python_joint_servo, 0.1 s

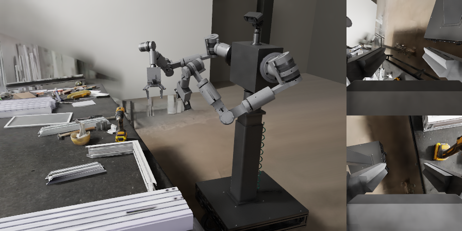R joints 163 -67 -103 -70 57 122 -39, 633 -214 247, 5 30 -95, 99 -17 0, 74. L joints 28 91 -74 -84 -68 102 99, 528 26 279, -18 -69 -70, -25 72 -65, 74. Torso joints 59. Base. Camera 1124 1735 864, -28 -90 -34, -95 30 0
right.servo_j([2.840, -1.163, -1.805, -1.219, 0.997, 2.131, -0.682])
right.gripper.move(0.074)
left.servo_j([0.484, 1.584, -1.290, -1.463, -1.179, 1.782, 1.728])
left.gripper.move(0.074)
torso.move(0.059)
base.move(0.000, 0.000, 0.000)

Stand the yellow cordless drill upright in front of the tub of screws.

base.move(0.010, 0.001, 0.000)
